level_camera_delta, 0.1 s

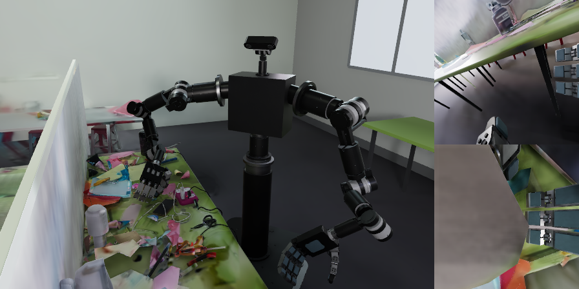R -344 853 1522, -34 91 22, 62 4 78, 43, tips -109 -63 132, -109 -112 132, -85 -132 133, -62 -150 126. L 372 892 989, -12 33 -94, -98 9 16, 114, tips -111 41 144, -161 175 130, -136 196 130, -109 216 121. Base. Camera 878, 0 34 94, 100 0 0

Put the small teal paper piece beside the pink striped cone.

R499509499500500500499t500500500i500500500m500500500r500500500 L500500500500500500500t500500500i501499500m500500500r501499500 B500500500
